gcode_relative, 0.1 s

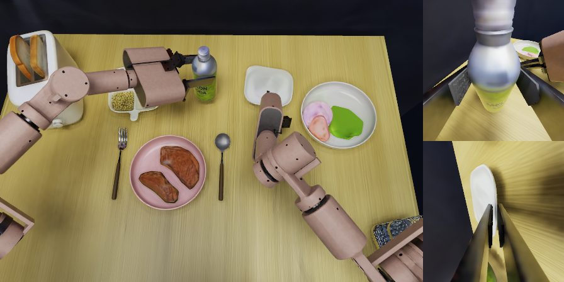R 656 -116 34, 76 -11 -64, -63 9 -77, 6. L 698 58 149, 42 -81 -42, -89 -46 0, 62. Camera 261 -3 802, 35 5 -94, 4 -100 -4

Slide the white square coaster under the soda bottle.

T1 G91 G1 X-0.3 Y0.3 Z-0.1 A0.2 B0.2 C-0.1 S0.0
T2 G91 G1 X0.0 Y0.0 Z0.0 A0.0 B0.0 C0.0 S51.0
